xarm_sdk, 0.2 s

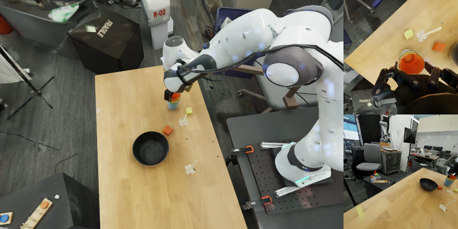R 466 -412 109, 0 0 -100, 52 86 0, 88. Camera 546 222 1006, -6 -50 -86, -99 11 0
arm.set_servo_cartesian([465.8, -411.9, 109.2, 180.0, 0.2, 148.8])
arm.set_gripper_position(850)

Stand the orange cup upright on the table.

arm.set_servo_cartesian([464.1, -412.2, 111.9, 180.0, 0.2, 148.4])
arm.set_gripper_position(463)
